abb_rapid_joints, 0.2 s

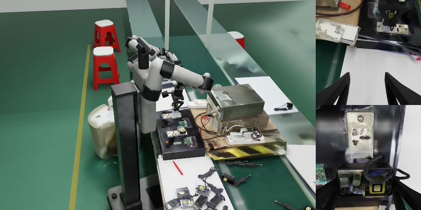R joints -70 16 -95 -110 -18 16 -65, 294 103 141, -9 4 -100, 27 96 2, 69. L joints -22 87 -33 -95 40 -31 -83, 400 303 225, -14 -77 -62, -98 17 0, 46. Torso joints 705. Base. Camera -473 -1368 1277, 33 76 -56, 92 -39 0
T_ROB_R: MoveAbsJ [-69.6,15.8,-94.7,-110.4,-18.4,15.9,-64.7], vmax, fine, tool0;
T_ROB_R: g_MoveTo 68.6;
T_ROB_L: MoveAbsJ [-21.6,86.6,-32.8,-95.0,40.5,-31.2,-83.3], vmax, fine, tool0;
T_ROB_L: g_MoveTo 45.6;
Set_torso [705.1];
Set_base [0.0,0.0,0.0];

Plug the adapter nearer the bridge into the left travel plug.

T_ROB_R: MoveAbsJ [-69.2,15.5,-94.9,-109.9,-18.6,16.2,-64.4], vmax, fine, tool0;
T_ROB_R: g_MoveTo 27.4;
T_ROB_L: g_MoveTo 45.7;
